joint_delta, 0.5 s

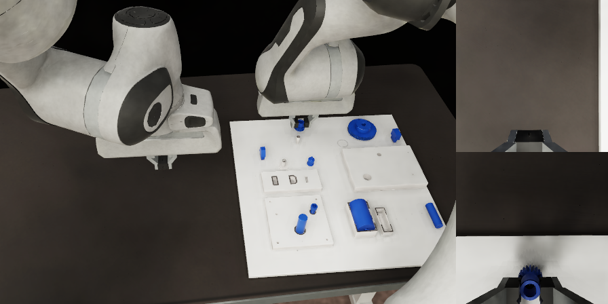R joints 2 34 -1 -120 2 154 47, 574 -246 33, 0 0 -100, -6 -100 0, 15. L joints -6 7 -18 -147 5 153 20, 409 56 129, 0 0 -100, -6 -100 0, 0. Camera -98 27 708, 66 -11 -74, -14 -99 2

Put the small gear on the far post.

R498509502503502506498485
